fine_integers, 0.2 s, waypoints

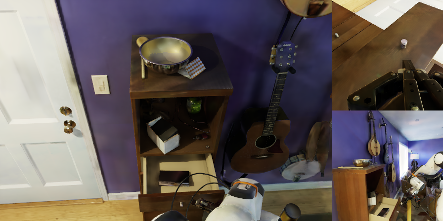R 355 -132 193, 54 67 -52, -4 63 77, 0. Camera -188 0 1212, 73 -2 -69, -1 -100 1
35485,-13196,19254,2784,23420,11249,0

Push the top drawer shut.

35506,-13142,18484,2775,23428,10920,0
